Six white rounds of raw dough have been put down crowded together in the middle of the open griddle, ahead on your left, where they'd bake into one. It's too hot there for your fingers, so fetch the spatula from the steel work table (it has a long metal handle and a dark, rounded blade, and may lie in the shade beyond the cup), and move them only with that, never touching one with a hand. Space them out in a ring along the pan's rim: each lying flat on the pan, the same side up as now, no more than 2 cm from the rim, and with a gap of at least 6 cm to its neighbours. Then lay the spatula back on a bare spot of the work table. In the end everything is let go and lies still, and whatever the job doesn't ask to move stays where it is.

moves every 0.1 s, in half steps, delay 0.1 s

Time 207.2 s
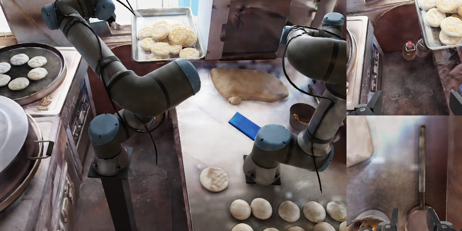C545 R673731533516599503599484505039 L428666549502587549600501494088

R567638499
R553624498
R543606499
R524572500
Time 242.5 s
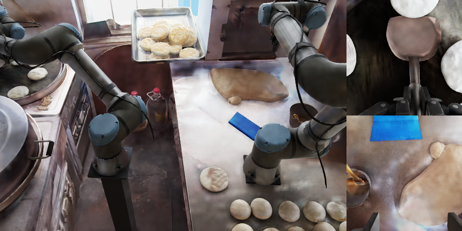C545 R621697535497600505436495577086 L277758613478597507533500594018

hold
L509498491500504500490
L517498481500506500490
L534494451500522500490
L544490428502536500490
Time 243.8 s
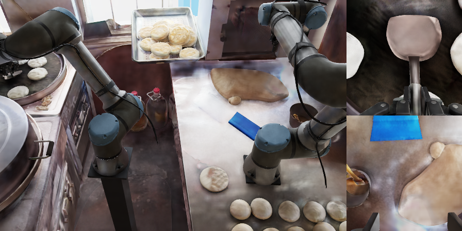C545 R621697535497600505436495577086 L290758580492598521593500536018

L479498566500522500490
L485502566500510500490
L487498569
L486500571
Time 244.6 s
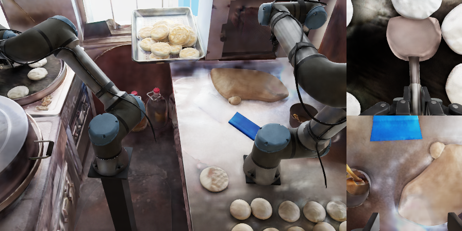C545 R621697535497600505436495577086 L284757603495597522597500522018

L486498571
L487500567
L492500549
L494500536
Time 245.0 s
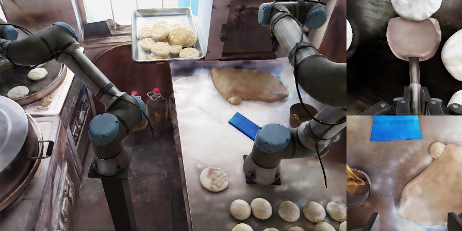C545 R621697535497600505436495577086 L281757615495597522597500522018

L499500518
L500500510
hold
hold
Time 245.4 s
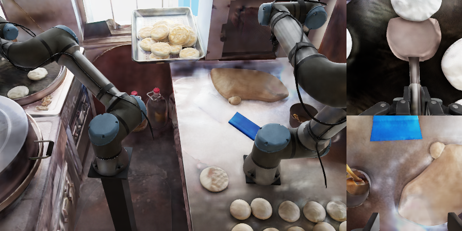C545 R621697535497600505436495577086 L281757619495597522597500522018

hold
L500500488500504500490
L498500475500508500490
L481496442500522500490
L466490420502536500490
L446490394502556502490
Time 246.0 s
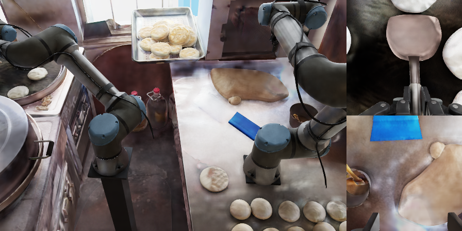C545 R621697535497600505436495577086 L279758612497598522599500514018

L439490387502570502490
L435494398501576504490
L441496415503576505490
L465490452492564511490
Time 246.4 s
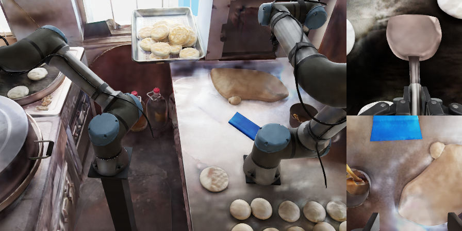C545 R621697535497600505436495577086 L269756594505597522596501471018

L486476475483556519490
L513468508478540525490
L525466522482532523490
L536474538490516515490
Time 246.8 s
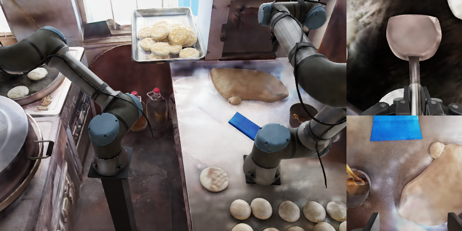C545 R621697535497600505436495577086 L267753590500599511581506441018

L539484545495508507490
L544492554
L546492556
L545492558
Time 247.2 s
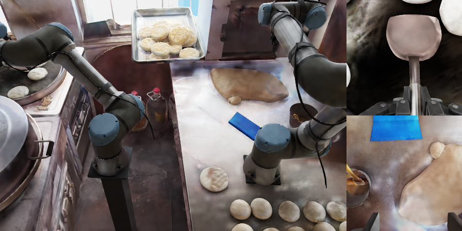C545 R621697535497600505436495577086 L274751598496600508577508437018

L546496556
L547498558
L548498556
L544498554
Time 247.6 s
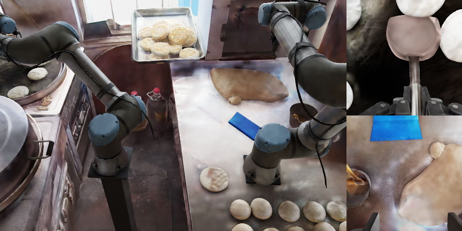C545 R621697535497600505436495577086 L283750609496600508577508437018

L543498549
L532500540
L524500528
L510500514
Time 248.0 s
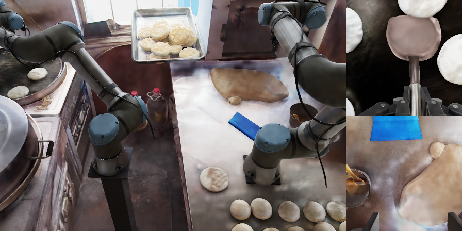C545 R621697535497600505436495577086 L289750617496600508577508437018

L505500505
hold
hold
hold
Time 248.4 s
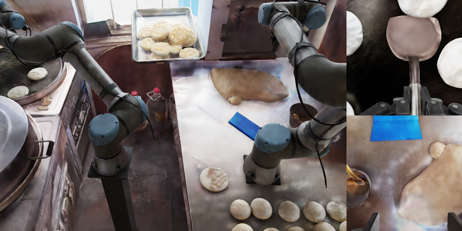C545 R621697535497600505436495577086 L290750618496600508577508437018

hold
L496492499497502506490
L490486498492504509490
L480472499485514520490
L469458503479524527490
L458458509470538534490
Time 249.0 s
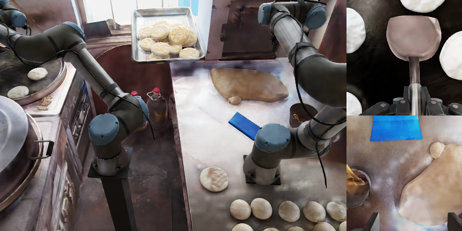C545 R621697535497600505436495577086 L288746618488599502573510432018

L448456518464548535490
L454462521462556534490
L460468520466558533490
L470480511475562528490
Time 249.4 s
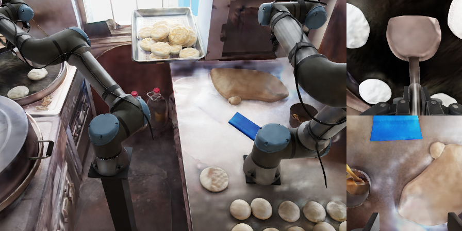C545 R621697535497600505436495577086 L280739621465593489547507412018

L471484503480566523490
L471494489491572509490
L465502480497572495490
L488512472499562484490
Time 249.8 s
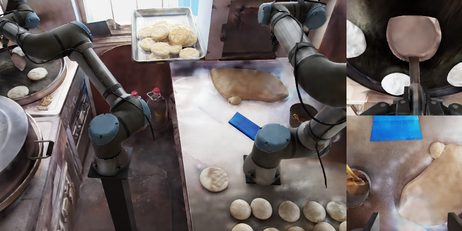C545 R621697535497600505436495577086 L274738621452588497505500400018

L514510474497552481490
L542508478498532486490
L548502481500516490490
L559498483
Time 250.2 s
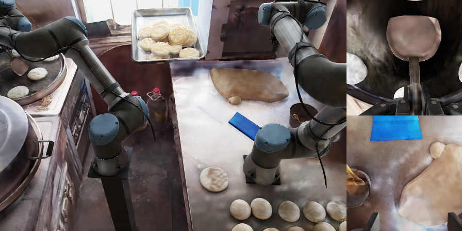C545 R621697535497600505436495577086 L277741617462592509476500403018

L565494484
L570494483
L568492483
L563492484
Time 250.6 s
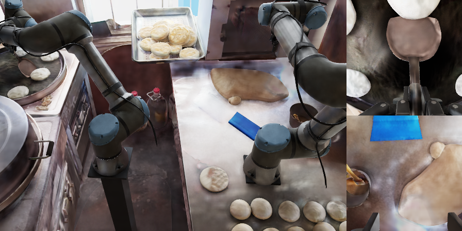C545 R621697535497600505436495577086 L289741614464593509475500403018

L559492485
L545494487
L534494491
L515496496
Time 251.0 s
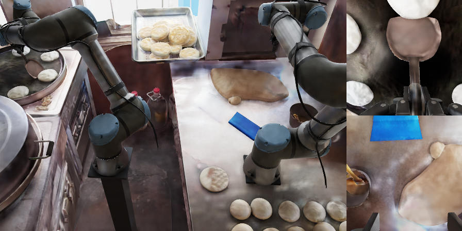C545 R621697535497600505436495577086 L299741611464593509475500403018

L506496499
L498496500
L500496498
L500496498
L500496500
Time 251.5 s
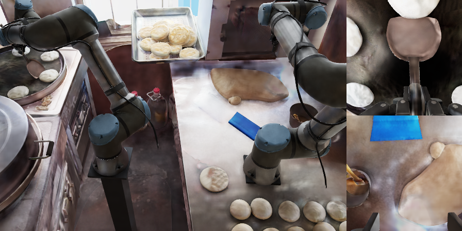C545 R621697535497600505436495577086 L301740611464593509475500403018

hold
hold
hold
hold
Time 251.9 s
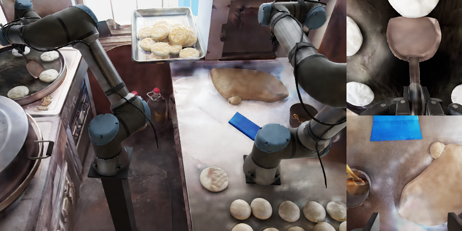C545 R621697535497600505436495577086 L300740611463593510475500403018

L488498502
L477494504
L469476503
L474462500500496500490
L508440487498488498490
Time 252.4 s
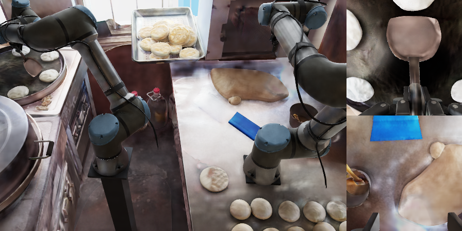C545 R621697535497600505436495577086 L297737611463593509475500403018

L543428475499480496490
L592422458500472490490
L617426452498468486490
L641438446499464482490
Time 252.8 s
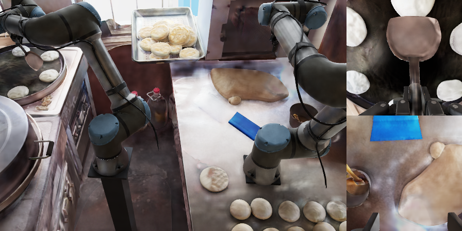C545 R621697535497600505436495577086 L306725606466594504488500401018

L644446448499466480490
L648458447502466478490
L650462449502466478490
L652470448504466478490
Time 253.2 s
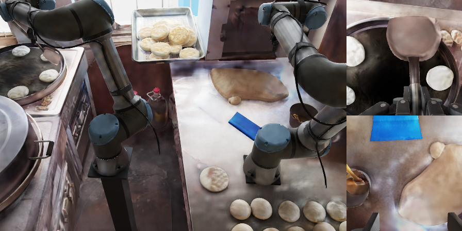C545 R621697535497600505436495577086 L332715597479598498510500401018

L654474450506466479490
L654478450507468479490
L656482452507468479490
L656486452507468479490
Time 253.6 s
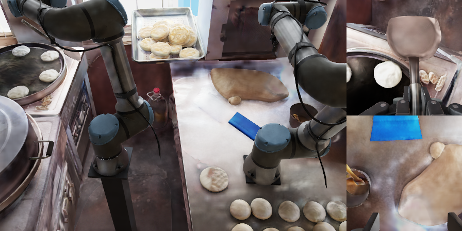C545 R621697535497600505436495577086 L360710587493600498531500405018

L657490455510466477490
L657492455512468478490
L657494457512468478490
L657498457511468480490
